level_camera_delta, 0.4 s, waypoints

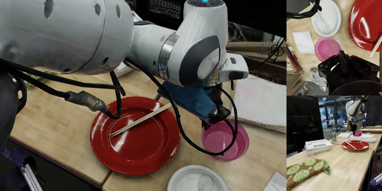R 167 625 400, 16 97 -17, -67 23 71, 3. Camera 719, 0 78 62, 100 0 0

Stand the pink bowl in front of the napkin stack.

R548530498500498499497
